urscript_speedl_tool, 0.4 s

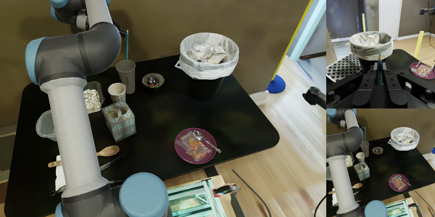R -178 514 898, 95 30 -11, -12 0 -99, 7. Camera 866, 0 75 66, 100 0 0

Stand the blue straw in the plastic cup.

speedl(in_tool([-0.059, 0.000, 0.017, 0.00, 0.00, 0.00]), a=5)
rq_move(254)
